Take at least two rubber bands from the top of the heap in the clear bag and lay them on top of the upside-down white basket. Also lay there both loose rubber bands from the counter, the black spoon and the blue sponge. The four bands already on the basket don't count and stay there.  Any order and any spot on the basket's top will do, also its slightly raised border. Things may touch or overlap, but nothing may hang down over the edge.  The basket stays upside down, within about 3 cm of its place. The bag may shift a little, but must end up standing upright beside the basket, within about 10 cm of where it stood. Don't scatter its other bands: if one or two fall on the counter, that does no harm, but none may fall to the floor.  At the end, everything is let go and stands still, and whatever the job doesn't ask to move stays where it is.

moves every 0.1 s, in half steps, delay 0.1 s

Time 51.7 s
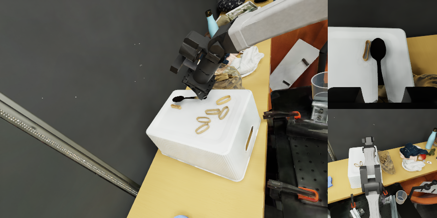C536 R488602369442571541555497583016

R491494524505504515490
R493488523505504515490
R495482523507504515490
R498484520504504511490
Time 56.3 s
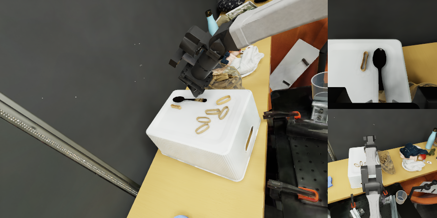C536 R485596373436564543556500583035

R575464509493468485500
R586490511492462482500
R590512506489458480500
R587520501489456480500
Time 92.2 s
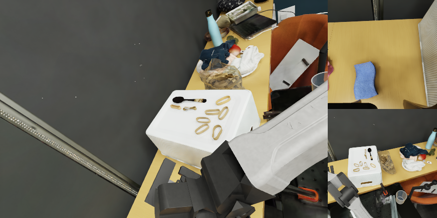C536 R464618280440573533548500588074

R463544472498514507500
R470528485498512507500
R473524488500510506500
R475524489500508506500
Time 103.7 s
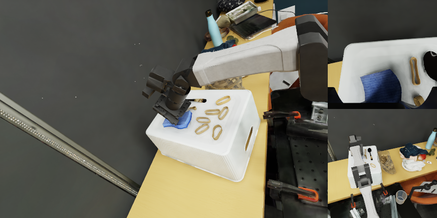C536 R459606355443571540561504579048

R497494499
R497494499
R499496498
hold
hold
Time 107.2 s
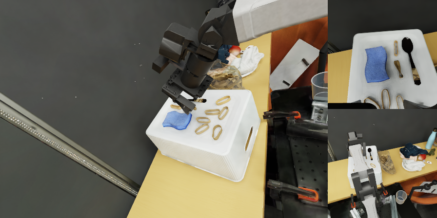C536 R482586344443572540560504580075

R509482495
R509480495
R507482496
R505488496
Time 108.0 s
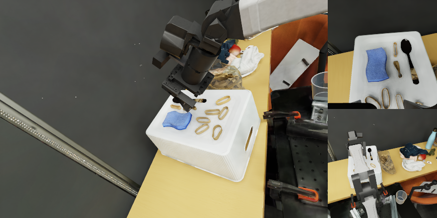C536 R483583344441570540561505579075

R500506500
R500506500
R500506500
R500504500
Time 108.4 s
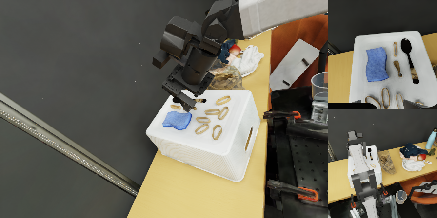C536 R483583344442571540561505579075

R500504500
hold
hold
hold
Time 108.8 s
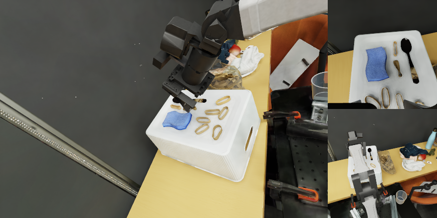C536 R483583344442571540561505579075

hold
hold
hold
hold
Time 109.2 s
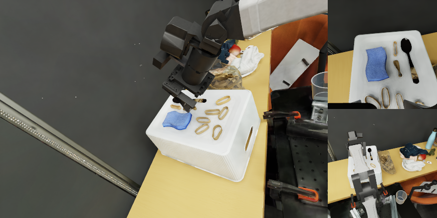C536 R483583344442571540561505579075

done
